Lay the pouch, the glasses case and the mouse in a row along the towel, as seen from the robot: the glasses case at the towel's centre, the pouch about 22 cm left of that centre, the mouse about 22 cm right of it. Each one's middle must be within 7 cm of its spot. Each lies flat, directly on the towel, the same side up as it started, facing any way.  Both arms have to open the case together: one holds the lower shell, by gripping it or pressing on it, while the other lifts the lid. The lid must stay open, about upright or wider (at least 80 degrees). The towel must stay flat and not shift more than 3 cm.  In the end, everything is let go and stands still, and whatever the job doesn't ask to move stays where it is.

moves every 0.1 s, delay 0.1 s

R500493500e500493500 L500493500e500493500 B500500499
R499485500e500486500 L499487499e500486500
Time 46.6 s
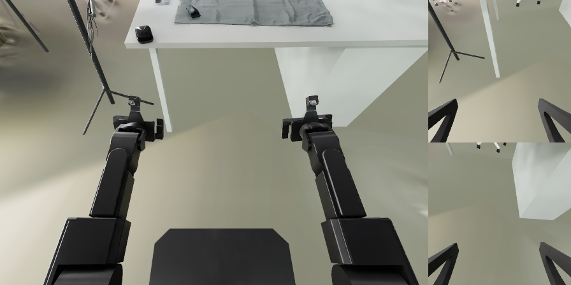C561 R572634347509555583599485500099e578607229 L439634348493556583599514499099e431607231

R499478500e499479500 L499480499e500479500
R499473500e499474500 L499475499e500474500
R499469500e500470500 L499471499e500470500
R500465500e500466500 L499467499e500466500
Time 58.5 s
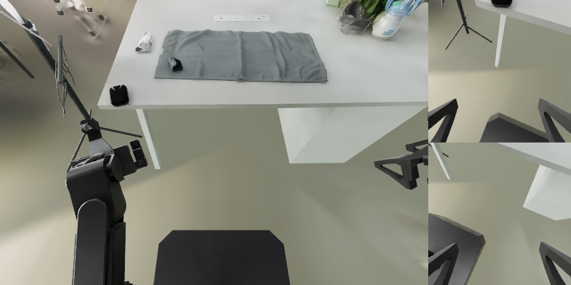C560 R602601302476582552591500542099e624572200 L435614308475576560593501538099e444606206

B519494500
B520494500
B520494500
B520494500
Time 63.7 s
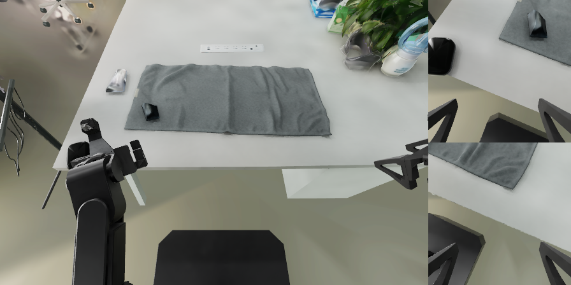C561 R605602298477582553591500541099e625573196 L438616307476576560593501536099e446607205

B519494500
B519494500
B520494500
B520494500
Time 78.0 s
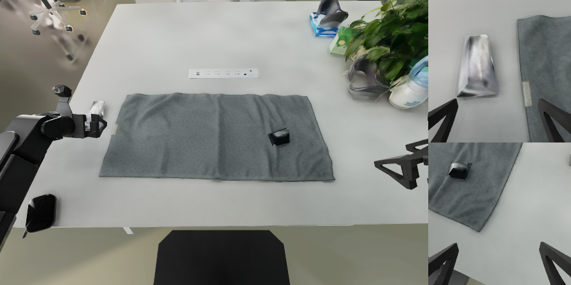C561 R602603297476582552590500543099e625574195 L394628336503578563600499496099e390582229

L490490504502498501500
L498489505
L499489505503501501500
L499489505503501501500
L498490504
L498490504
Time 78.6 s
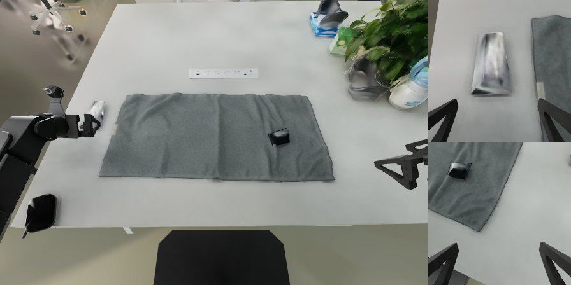C561 R602603297476582552590500543099e625574195 L393628337502578563600500498099e390581229

L499491503
L501494502
L502496502
L502497501
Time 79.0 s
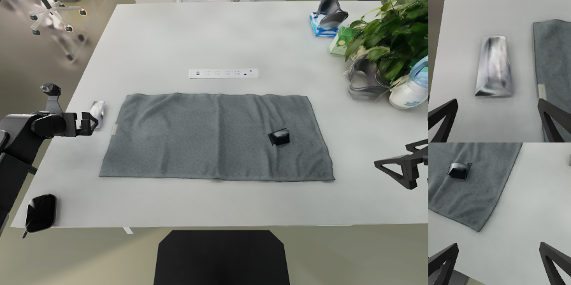C561 R602603297476582552590500543099e625574195 L392626337501577564600500498099e389581229

L501498501
hold
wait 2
L498507510500498500494
L496514520500497500494
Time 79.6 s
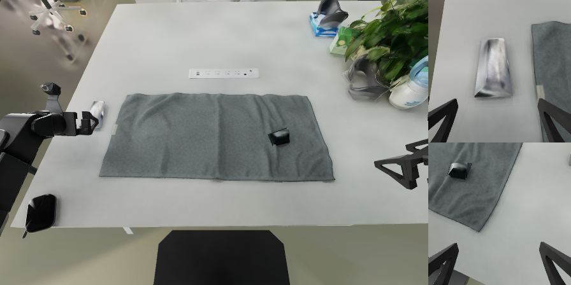C561 R602603297476582552590500543099e625574195 L392624339501575566600501498097e390581232

L496528527498496499494
L502544526496497497500
L506547520496498497500
L503541514496498498500
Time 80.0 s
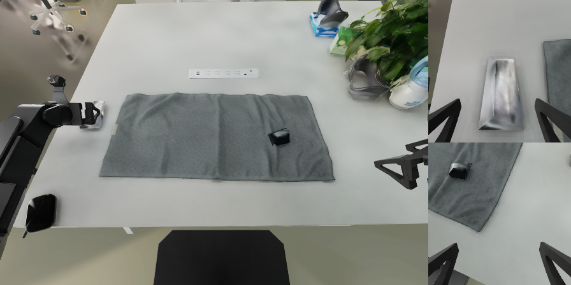C561 R602603297476582552591500543099e625574195 L389633353499574567600501501091e393582242

L503530505496499499500
L505521500496499499500
L507514498497500499500
L508512498
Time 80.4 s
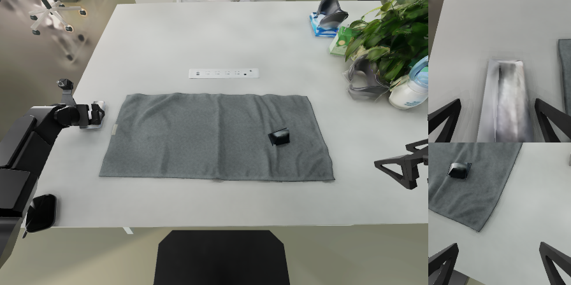C561 R602603297476582552590500543099e625574195 L388637354498575566600501502091e395582246

L509511498498500498494
L509511498498500498494
L509511498498500498488
L507508498499500499488
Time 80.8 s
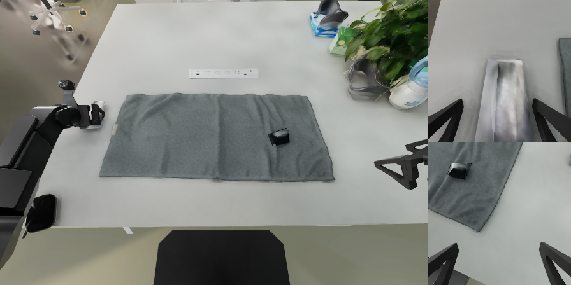C561 R602603297476582552590500543099e625574195 L389638354499576565600500502081e395582247

L503504499499500500488
L501502499499500500488
L501502499500500500488
L500501500500500500488
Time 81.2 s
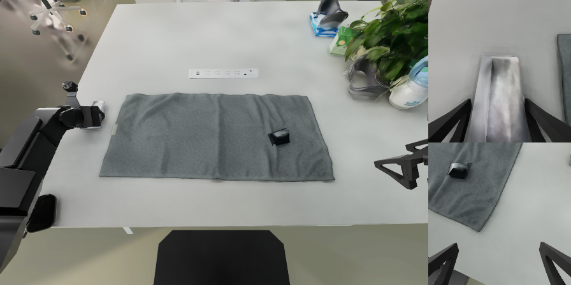C561 R602603297476582552590500543099e625574195 L390639353499576565600500502060e396583247

L501501499500500500488
L500501499500500500488
L500500499500500500488
L500500500500500500494
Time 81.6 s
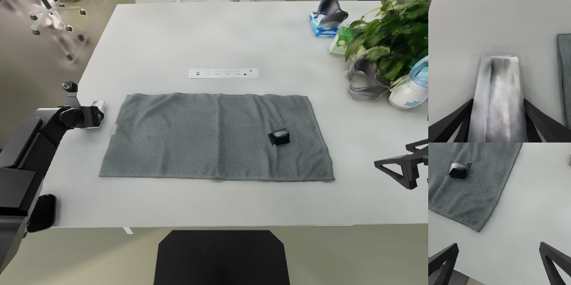C561 R602603297476582552590500543099e625574195 L390639353499576565600500502058e396583247

L501499500500500500494
L500500499500500500494
L501500500500500500504
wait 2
L501487500
L501475500
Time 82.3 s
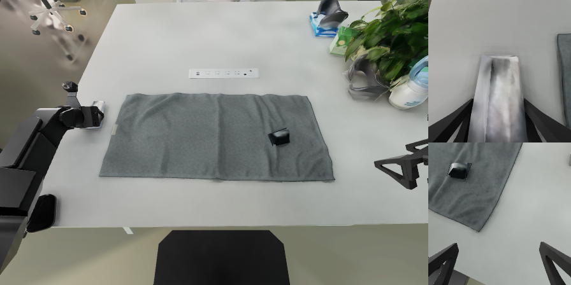C561 R602603297476582552590500543099e625574195 L391638353498577563600500502058e395583246

L505462500502503500500
L506452500503505500500
L514454494503512502500
L524460489504518502500
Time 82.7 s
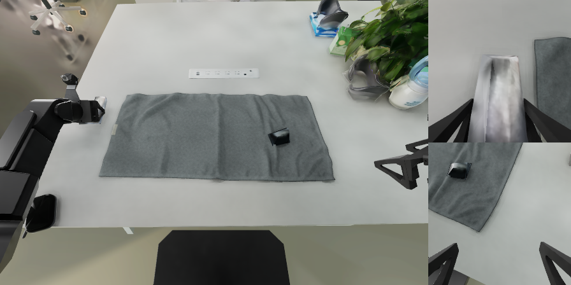C561 R602603297476582552590500543099e625574195 L397628352505577563600499494058e394582244

L538473482503522501500
L545480479502525501500
L549487478501526502500
L548491478501526502500
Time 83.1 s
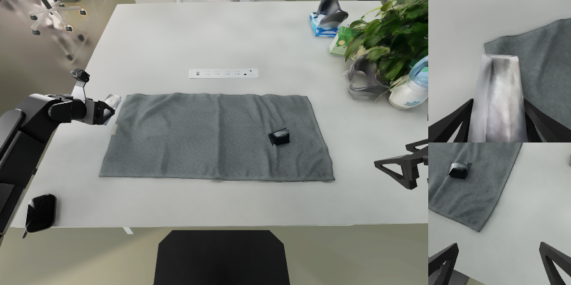C561 R602603297476582552590500543099e625574195 L416622345526576559592499460058e391580240

L548497478501526501500
L546502478501525501500
L536509482501521502500
L530513487502517501500
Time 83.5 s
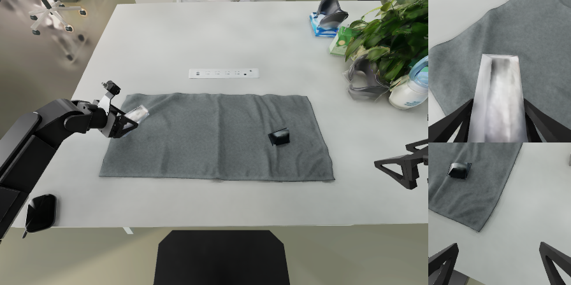C561 R602603297476582552590500543099e625574195 L436626335545577545572499430058e391580241

L516517495501509500500
L507525500500503500500
L500523500
L498516501
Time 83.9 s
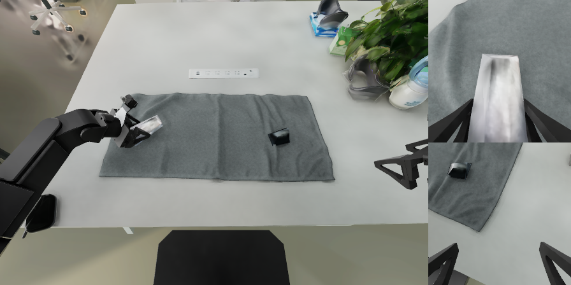C561 R602603297476582552590500543099e625574195 L442634333549576542565500424058e392581243

L496508502
L497504502
L498499503500500500527
L499497502500500500527
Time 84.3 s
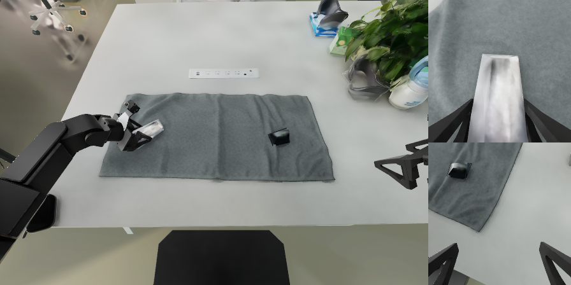C561 R602603297476582552590500543099e625574195 L441637333549577542565500424067e393582243

L499496503500499500518
L500496502
L497486498
L493477495
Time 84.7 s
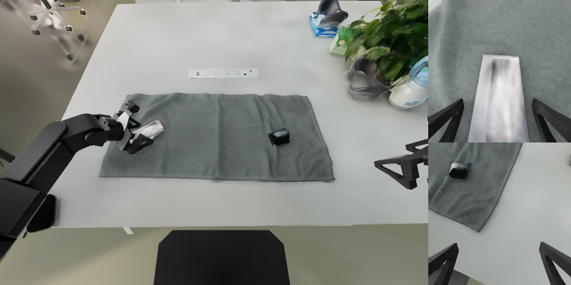C561 R602603297476582552590500543099e625574195 L442637333549577541565499424084e392581242

L485470485502498500515
L470472475502495502515
L462481461501489503509
L462485455501484502500e482486437
